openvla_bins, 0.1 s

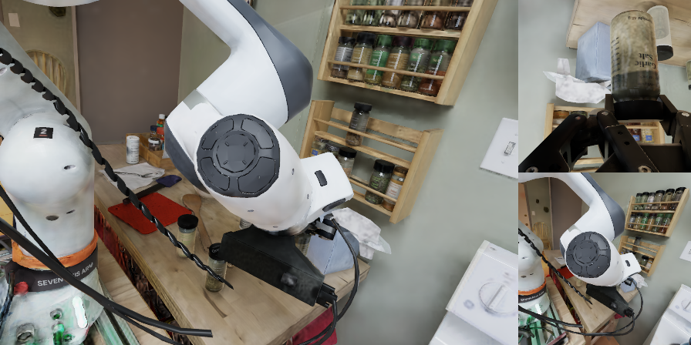R 80 96 545, 29 32 90, -86 -32 39, 45. Camera 510, 17 -92 -36

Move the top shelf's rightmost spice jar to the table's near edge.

121 144 128 128 127 128 16
